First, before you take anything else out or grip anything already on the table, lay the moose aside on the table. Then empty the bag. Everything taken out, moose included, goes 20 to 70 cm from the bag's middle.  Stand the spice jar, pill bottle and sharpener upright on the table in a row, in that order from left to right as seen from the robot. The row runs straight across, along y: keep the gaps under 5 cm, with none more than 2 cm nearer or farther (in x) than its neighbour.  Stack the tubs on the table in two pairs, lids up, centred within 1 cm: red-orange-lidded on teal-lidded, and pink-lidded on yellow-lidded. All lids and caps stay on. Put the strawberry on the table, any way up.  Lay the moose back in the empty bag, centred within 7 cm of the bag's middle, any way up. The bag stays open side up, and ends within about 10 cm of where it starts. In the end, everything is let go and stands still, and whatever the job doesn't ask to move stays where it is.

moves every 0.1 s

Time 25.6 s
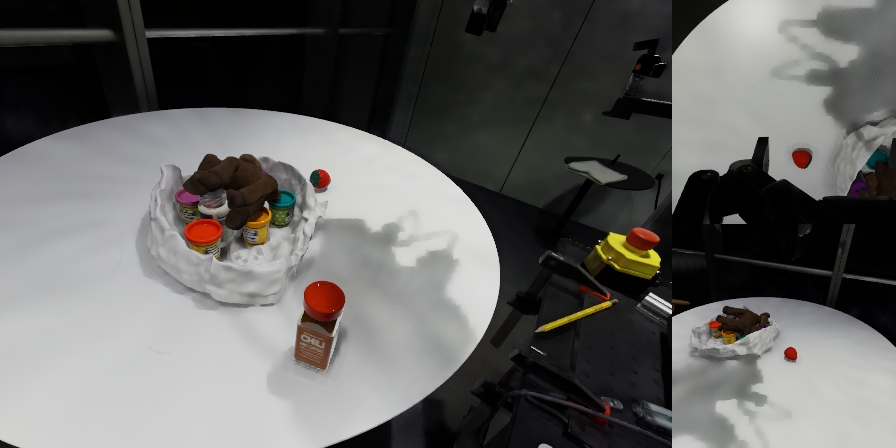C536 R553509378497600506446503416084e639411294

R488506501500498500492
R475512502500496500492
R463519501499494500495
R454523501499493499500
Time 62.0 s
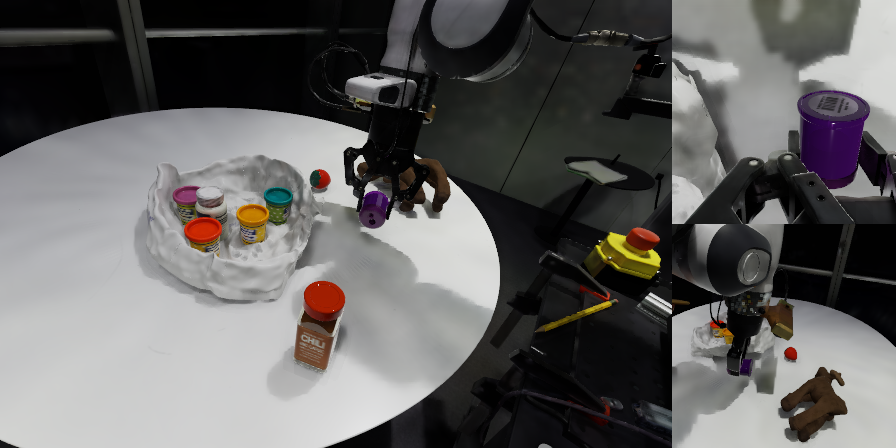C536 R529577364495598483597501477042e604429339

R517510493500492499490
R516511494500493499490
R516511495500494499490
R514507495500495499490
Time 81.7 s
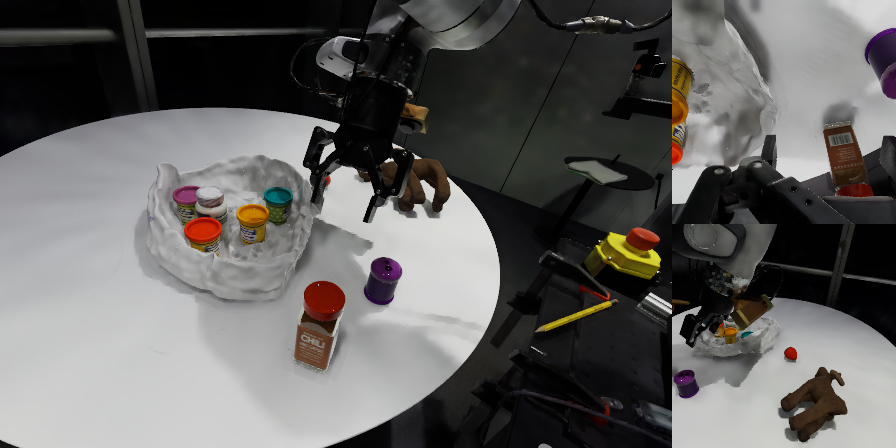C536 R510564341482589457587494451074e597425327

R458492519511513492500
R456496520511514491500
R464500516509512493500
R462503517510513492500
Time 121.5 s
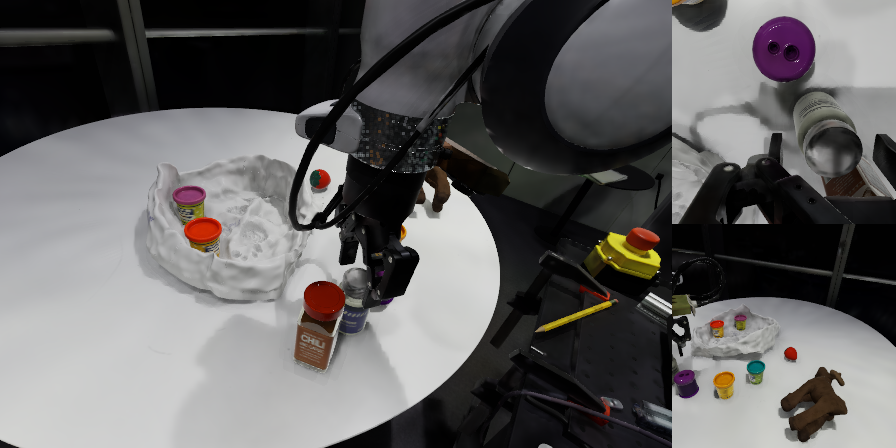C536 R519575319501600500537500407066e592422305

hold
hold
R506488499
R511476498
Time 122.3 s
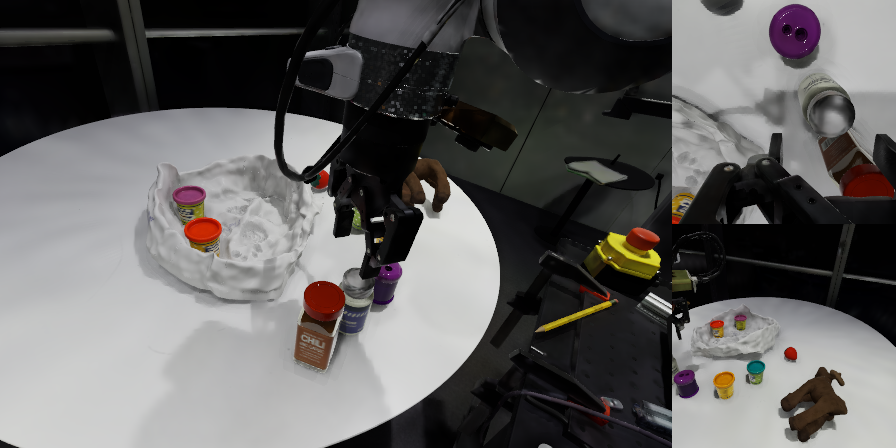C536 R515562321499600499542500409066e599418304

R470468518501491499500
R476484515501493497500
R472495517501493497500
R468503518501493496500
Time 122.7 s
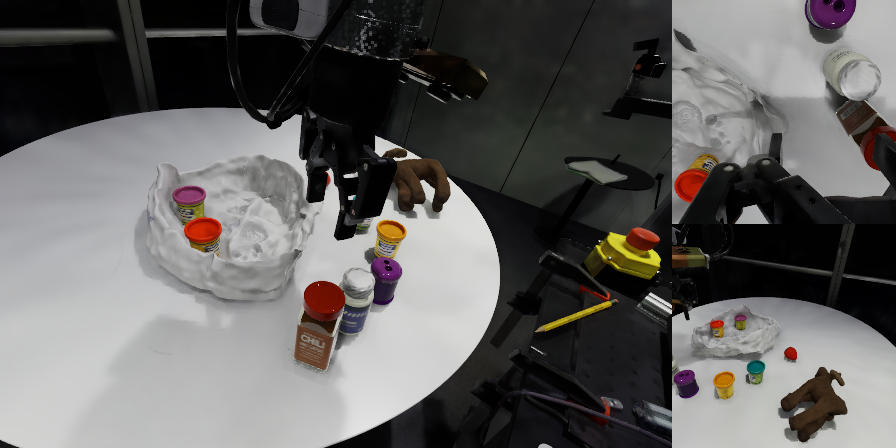C536 R506555325497600500548501412066e599418305

R461506520501492497500
R468507516500494496500
R466509516500495497500
R464510516500495497500
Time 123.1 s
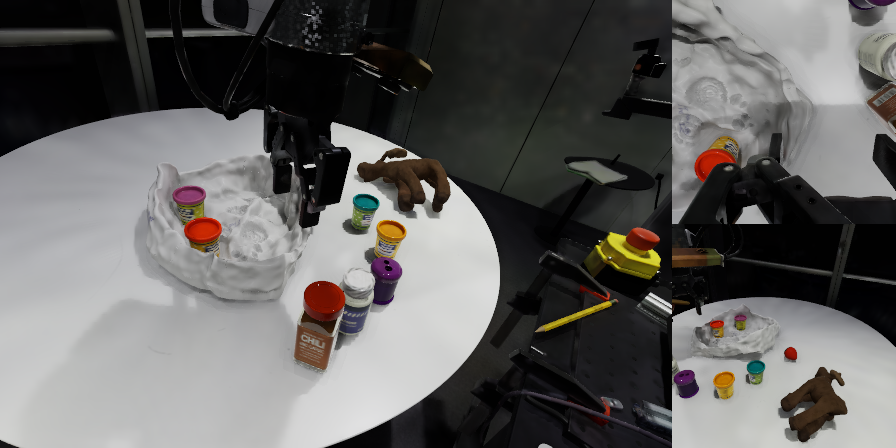C536 R496556330498600500554501416066e591423307

R459511517500494497500
R468509514500495497500
R466511514500496497500
R464513515500496497500
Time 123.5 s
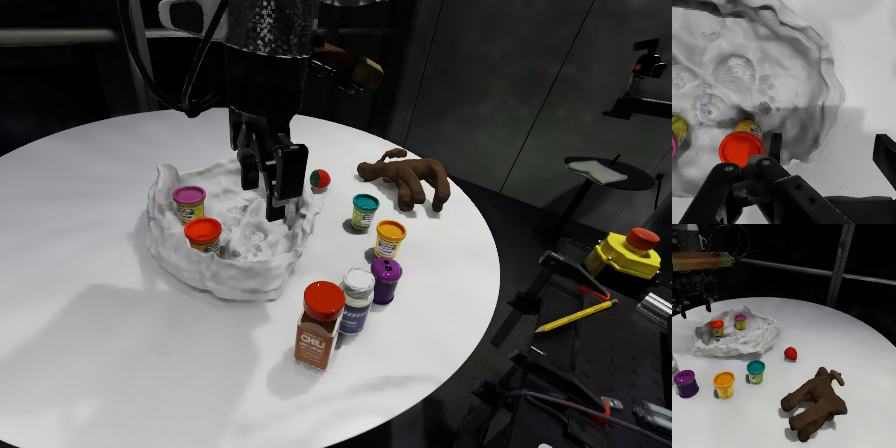C536 R485559334498600500558502418066e583429309

R459514516499496497500
R466512513499497497500
R464514513499496497500
R464514513500496497500
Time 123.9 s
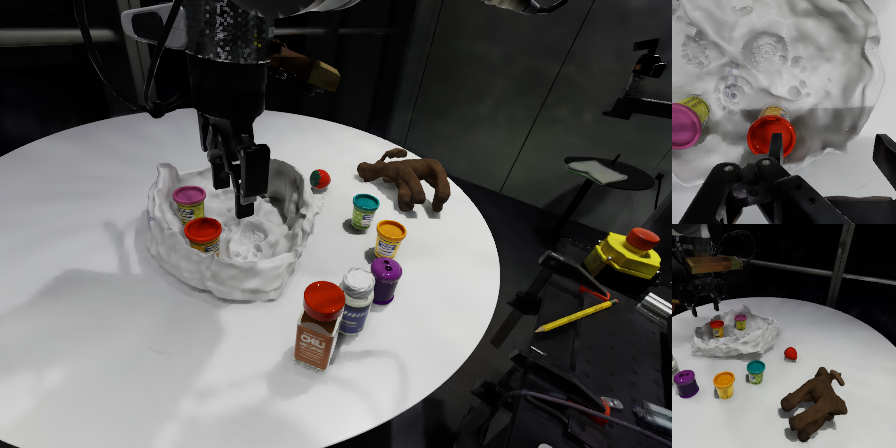C536 R475563338498600500561501421066e575436312

R464513512500496497500
R467512511500497498500
R476509508500498498500
R482510507500498498500
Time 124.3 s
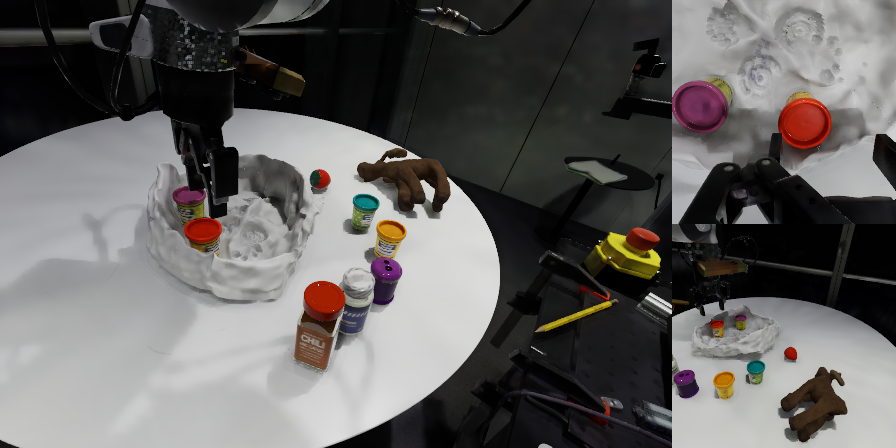C536 R466566341498600500563501423066e569443314

R487510505500497497500
R490510504500497497500
R491510504500497497500
R493509503500498498500
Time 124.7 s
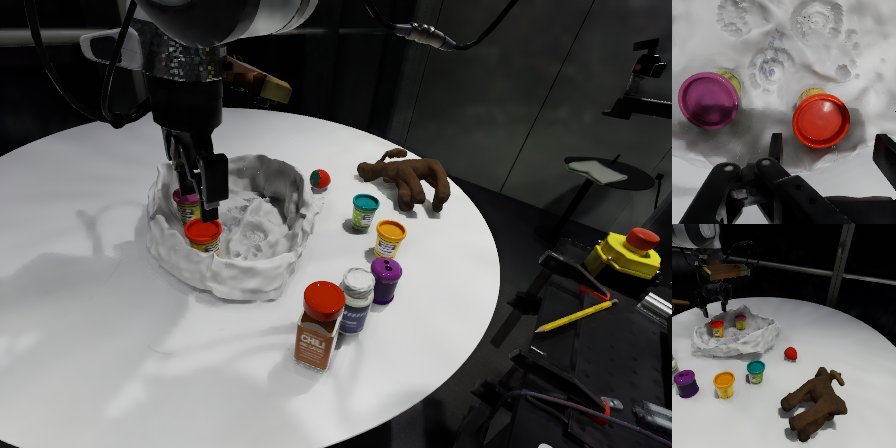C536 R463570343499600500565501424066e566448315

R497508502
R502507501
R505506500
R505504499
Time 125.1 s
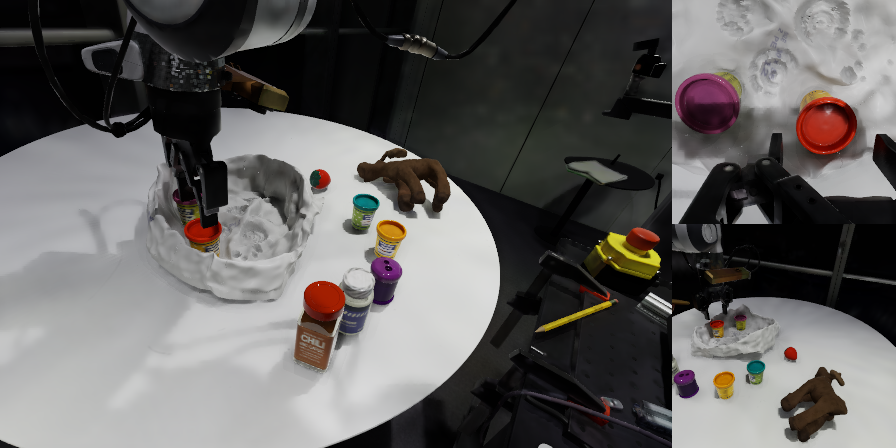C536 R463572343499600499566500425066e565450316

R504502499
R503501499
R503500499
R503500500
R503500500
R503500500
R503500500
R503500500
R502499500
R502499500
R502498500
R502498500
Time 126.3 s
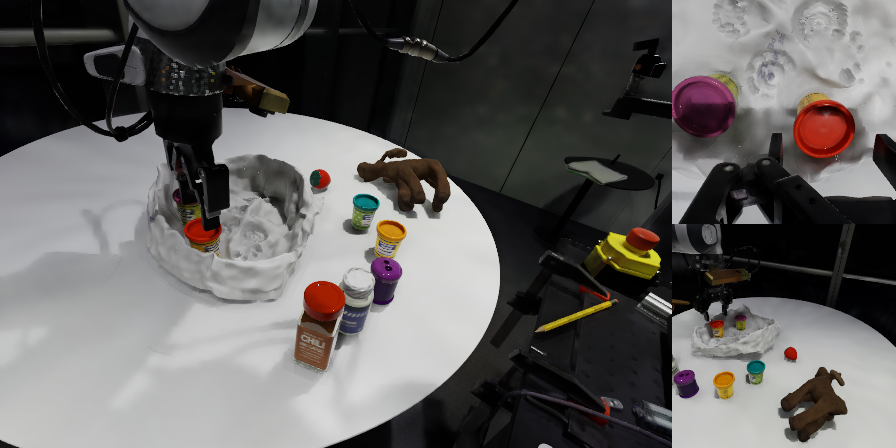C536 R464573343500600499566499425066e565450316

R501498500
R501498500
R501498500
R501498500
R501498500
R501498500
hold
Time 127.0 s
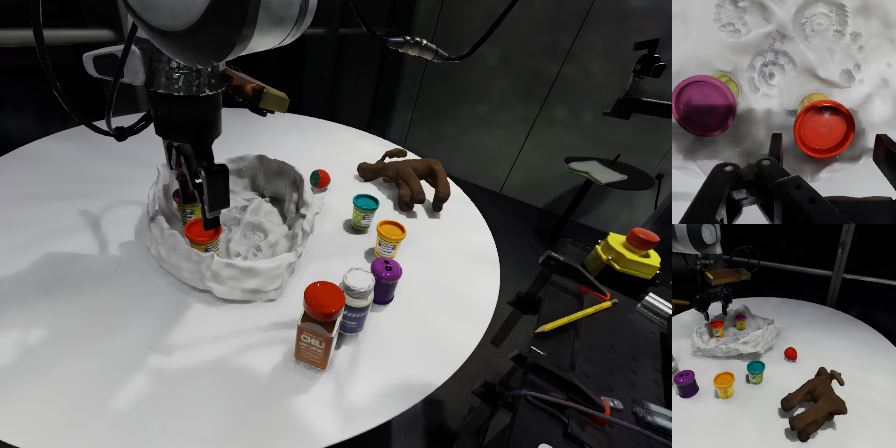C536 R464573343500600499566500425066e565450316

hold
hold
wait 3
R496511501
R491522502
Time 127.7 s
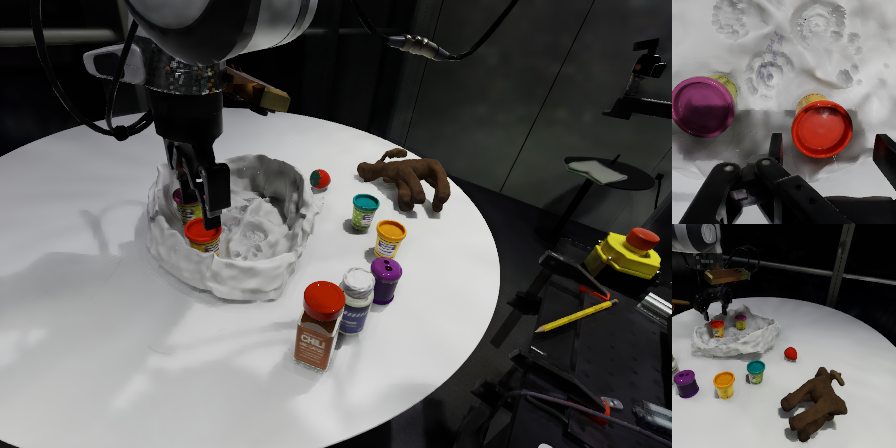C536 R464573343500600499566499425066e565450316

R492529502
R492535502
R491530503
R490523503
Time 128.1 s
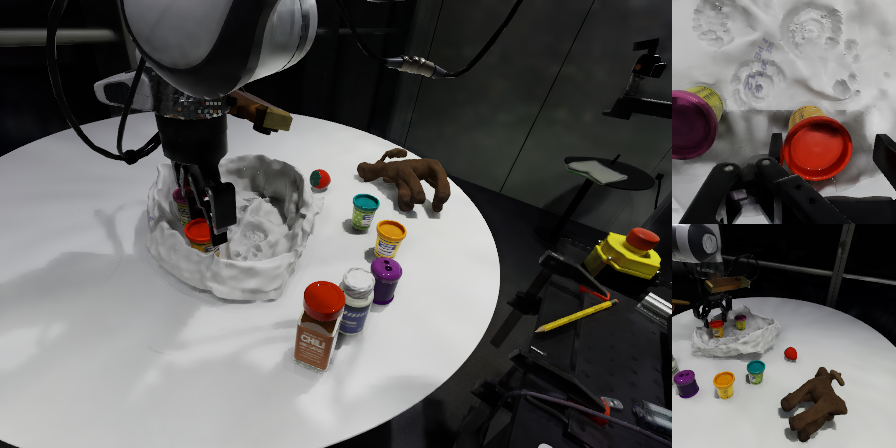C536 R466579342503600499566497425066e563452316

R488515503501500503460
R487510504501500503460
R487508504501500503460
R487508503501500503460
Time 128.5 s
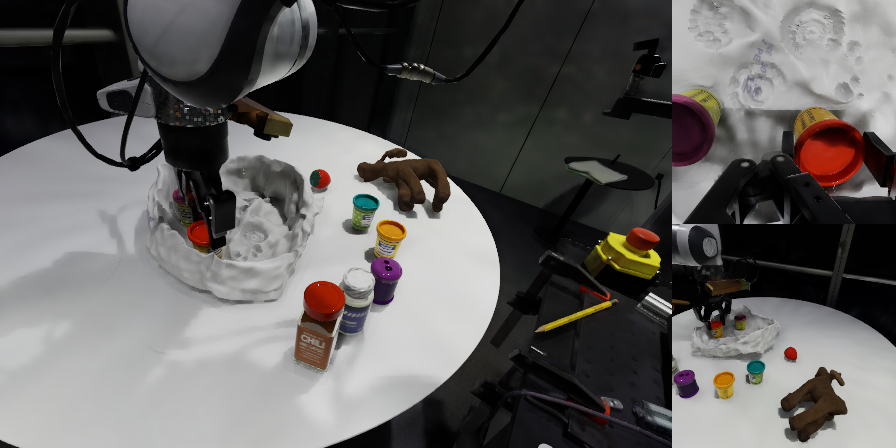C536 R466581342503600499566497425050e563453316

R487508503501500503460
R487508503501500503460
R488508503501500502460
R491508503
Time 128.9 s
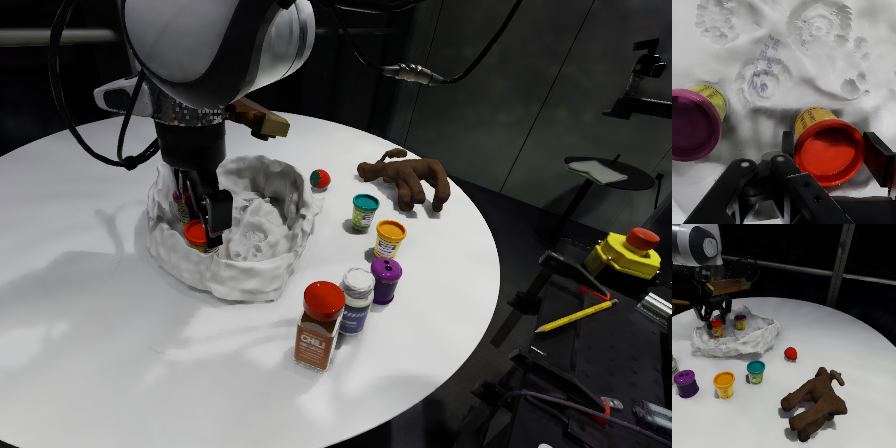C536 R465581342502600499566498425050e562454316

R493508502
R495508501
R496508501
R505496500
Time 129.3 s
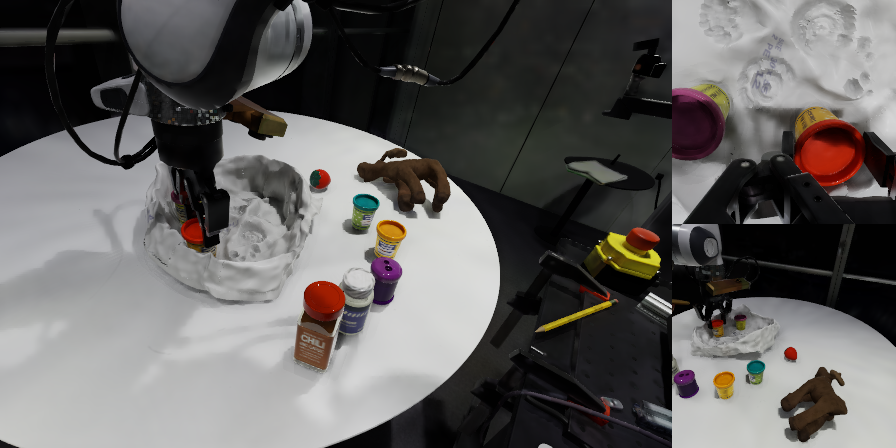C536 R464581343501600500566499425050e562454316

R512485499
R525469505501506501490
R538454511501512501490
R548450517500514500490
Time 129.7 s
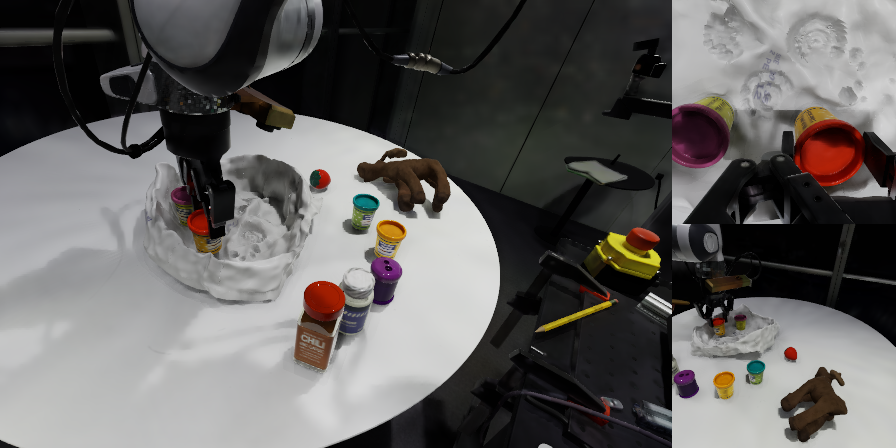C536 R467576345501600501562500421050e565450316

R553452518499514500490
R553460516498513500490
R554469514498512500490
R554474514497512501490
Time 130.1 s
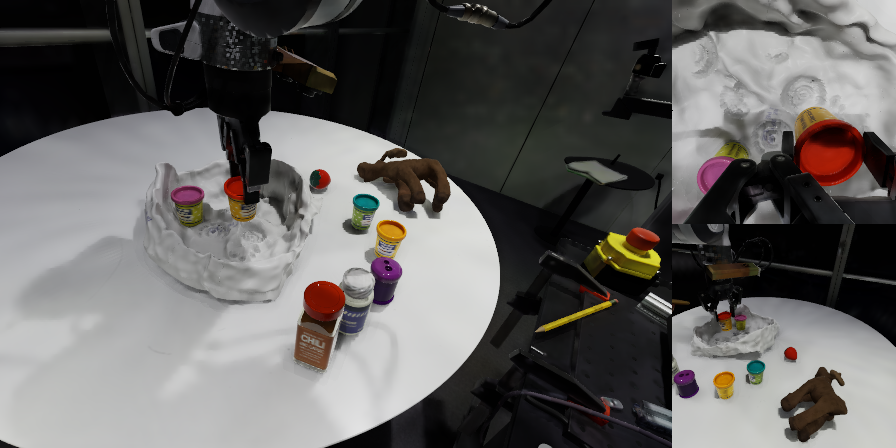C536 R479566353502600503551501414050e573439316

R553477513497511501490
R553478514497512502490
R553478515497512502490
R551478514497512502490
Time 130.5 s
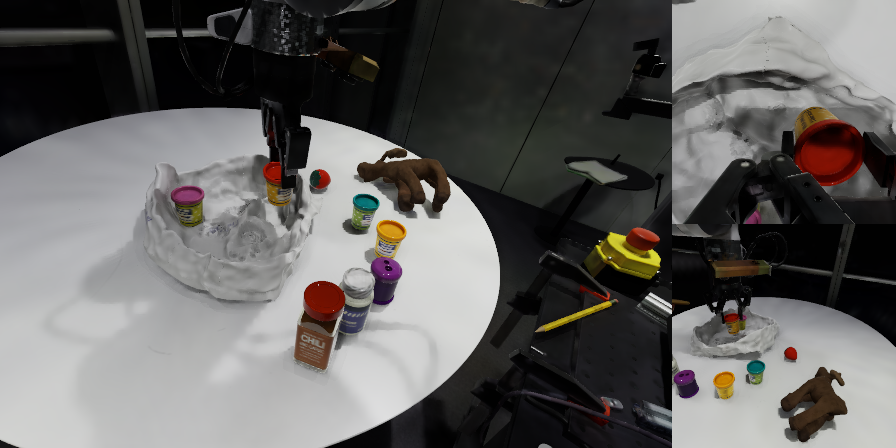C536 R491562360502600502542501409050e580432316

R552480514498513502490
R552483514498514502490
R552485513498514502490
R551489514498515503490
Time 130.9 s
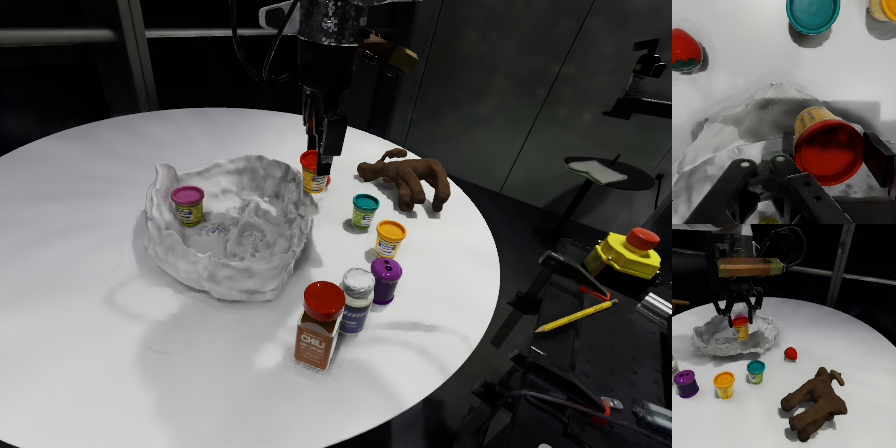C536 R504559368503600502530501404050e587427317

R550492515498516503490
R545494513497516503490
R541499511497514503490
R535501509498512503490
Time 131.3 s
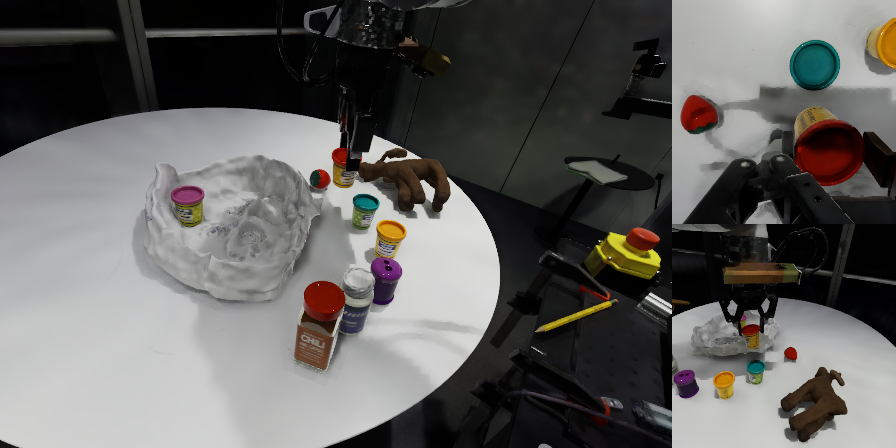C536 R516559375503600502516501401050e592424318

R530503506498511503490
R521501501498508503490
R516502499498507503490
R513502498498506502490
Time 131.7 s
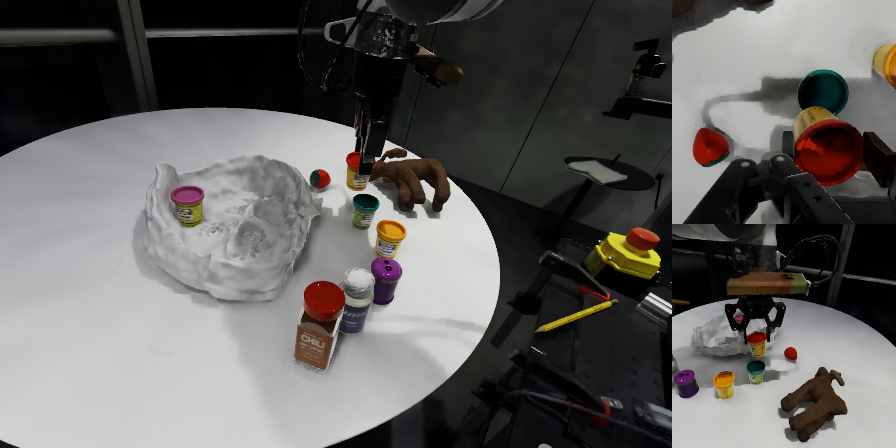C536 R522562378502600502508501400050e593424319

R511503497498505502490
R510504498498505502490
R508504498498504503490
R508504497499503502490
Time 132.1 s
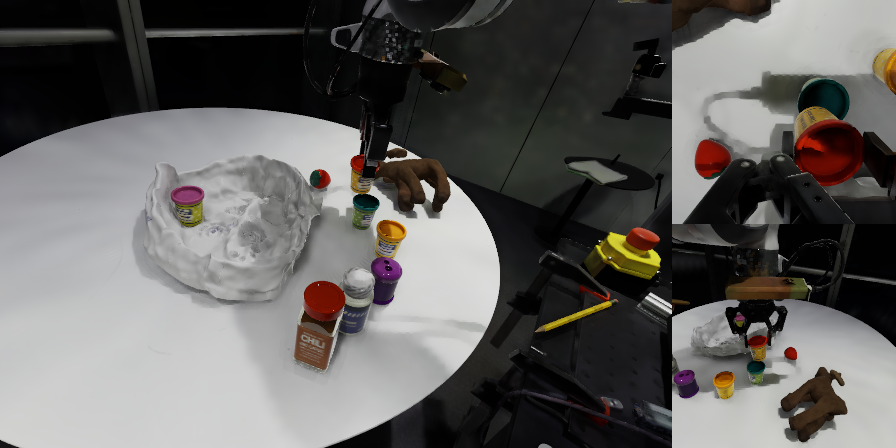C536 R524563378502600501505501400050e593424319

R509505495499502502490
R509506494
R509505494
R507503494
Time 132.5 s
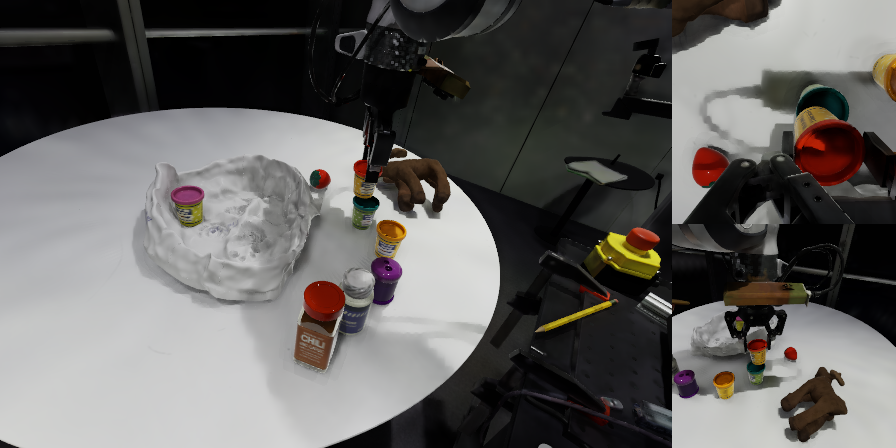C536 R525565377502600501504501400050e593424319

R505501495
R504499496
R503499496
R503499496
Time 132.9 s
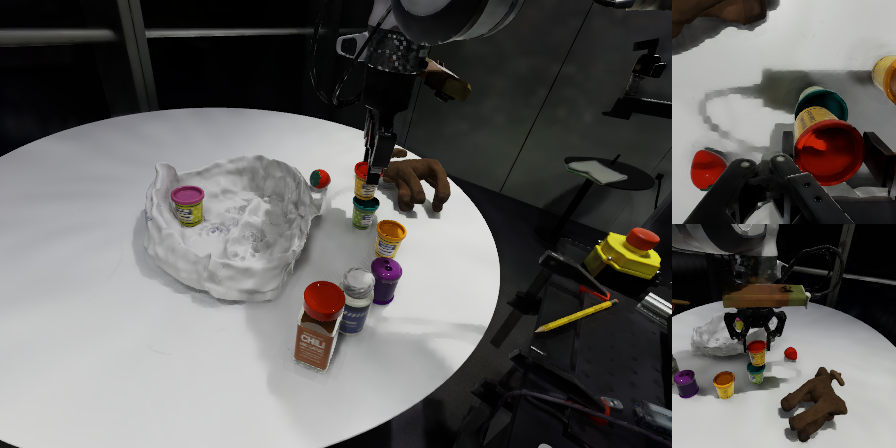C536 R526566377502600501503501400050e593424319

R503498497
R503498497
R502497498
R501496498
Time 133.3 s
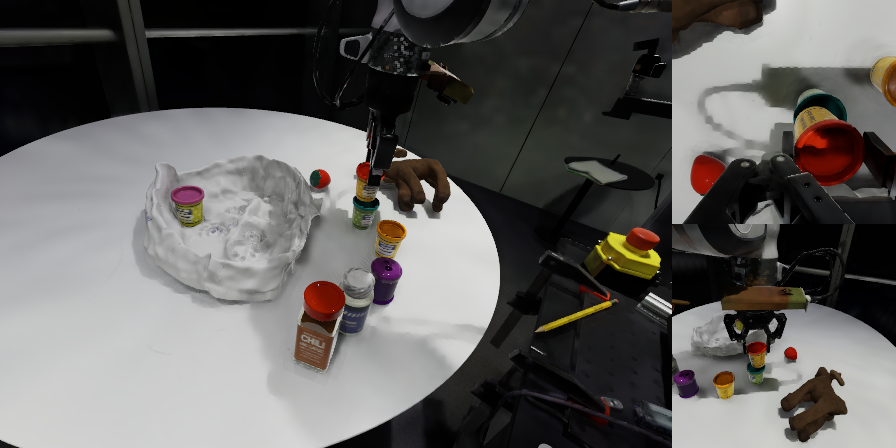C536 R527566377501600501502501400050e594424319

R500496498
R500497498
hold
hold
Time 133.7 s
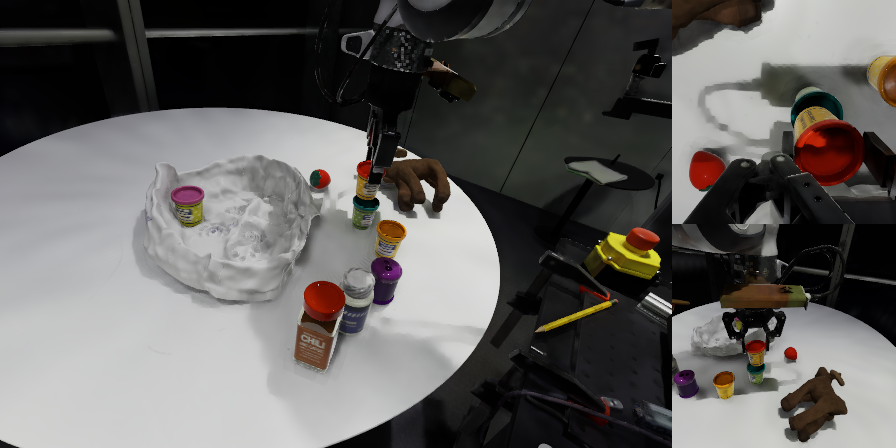C536 R527565376500600501503501400050e595423319

hold
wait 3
R499504502
R498506503
R498507503
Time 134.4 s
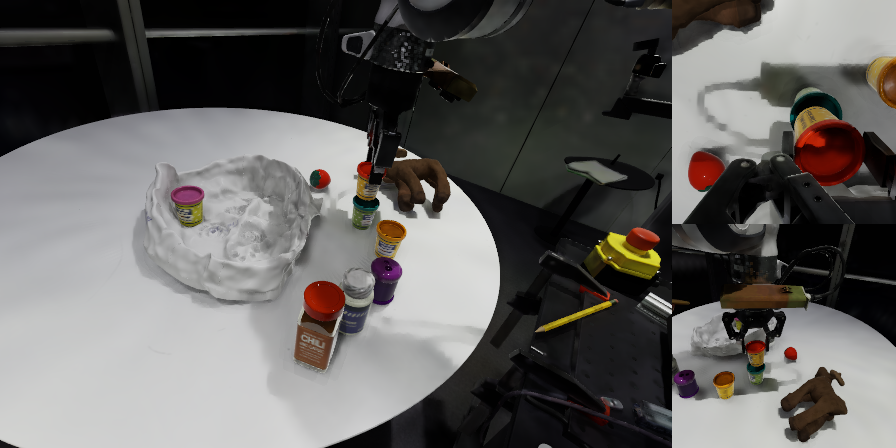C536 R527565376500600500503500400050e595423319

R500507502
R501508501
R501507501
R500506501
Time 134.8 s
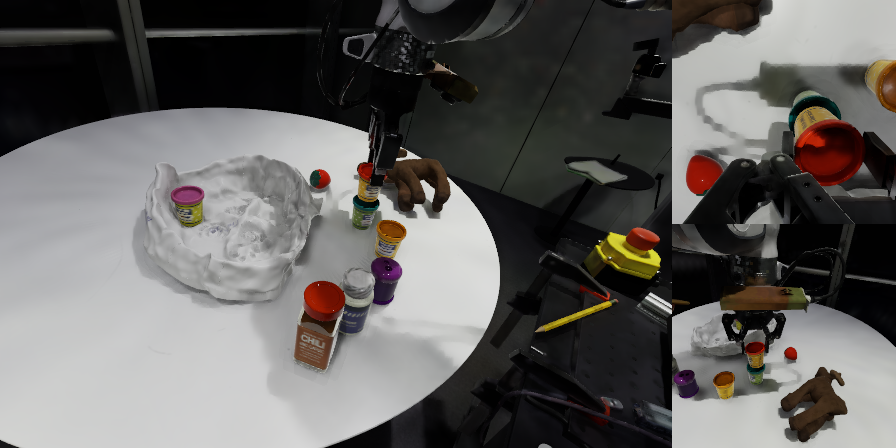C536 R528566376501600500503500400050e595423319

R499506502
R498505502
R498505502
R498504502
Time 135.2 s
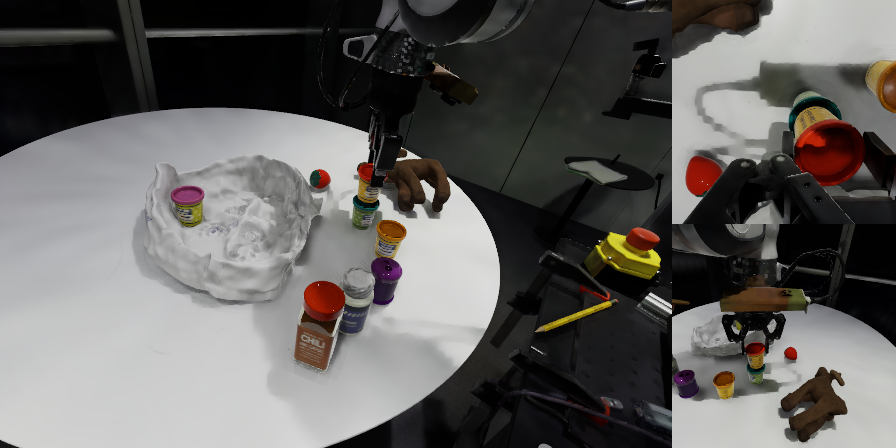C536 R528566376501600500503500400050e595423319

R498504502
R499502502
R498501501
R498499501
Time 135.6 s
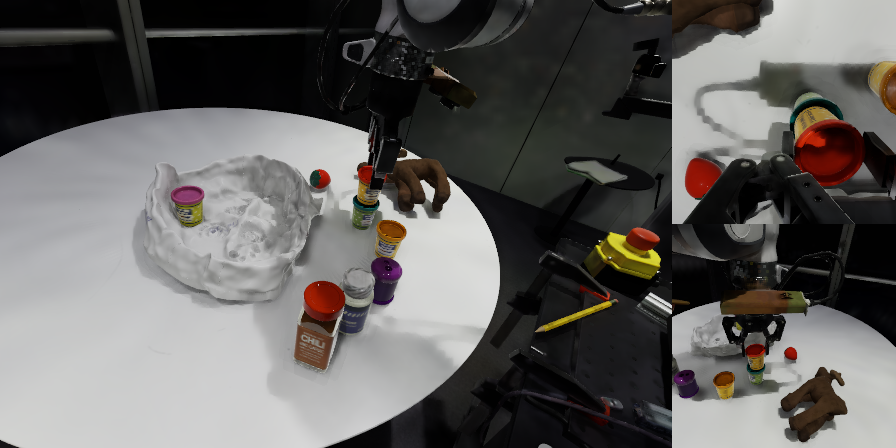C536 R528567376501600500503500400050e594424320

R498499501
R498499501
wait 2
R500500500499500500526
R500500500499500500526
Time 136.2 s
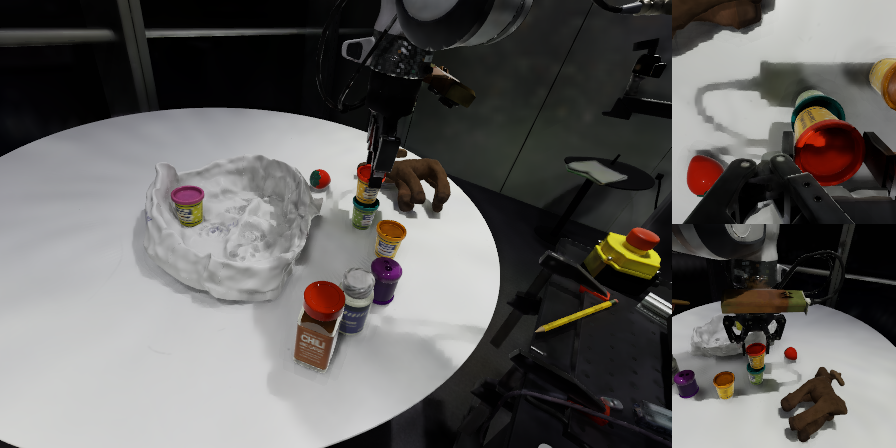C536 R527567376500600500503500400054e594424320

R501500500499500500526
R501500500500500499518
R502501499500500499509
hold
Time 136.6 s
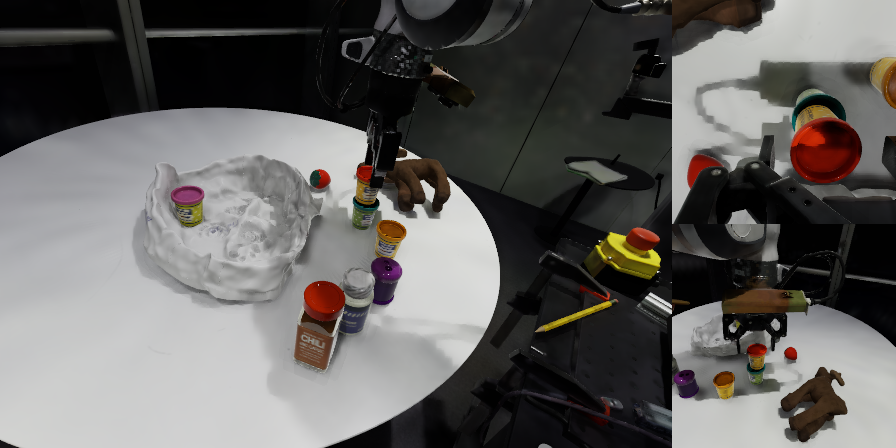C536 R527567377500600500503500400076e594424320

hold
hold
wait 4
R501489497
R502478495
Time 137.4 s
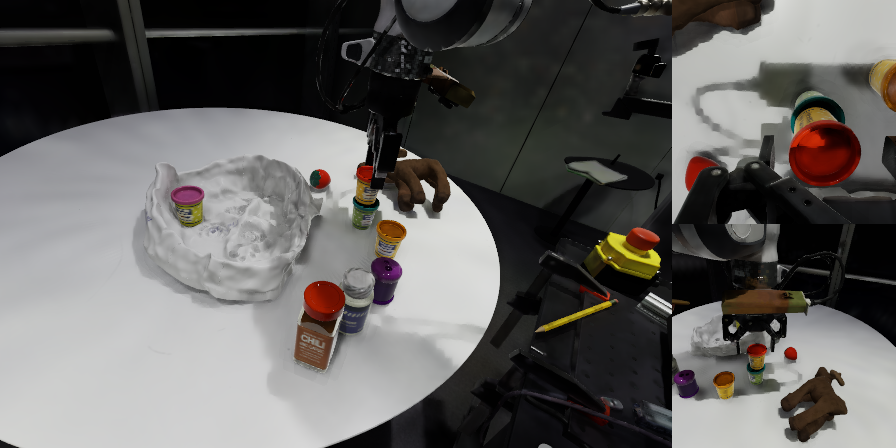C536 R527567376501600500504500400076e594424320

R484467492500501500494
R467458489500501501494
R454463489
R449474490
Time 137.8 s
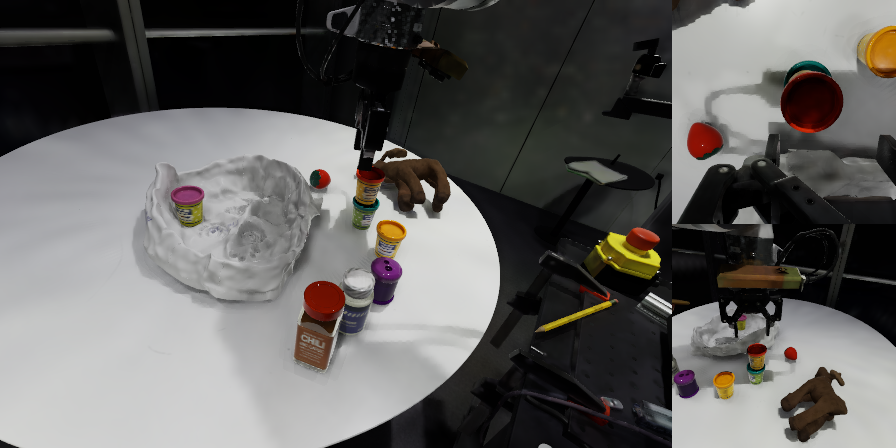C536 R518557374500600500505500400070e595423318

R449486492
R461495497
R460503499
R457507500
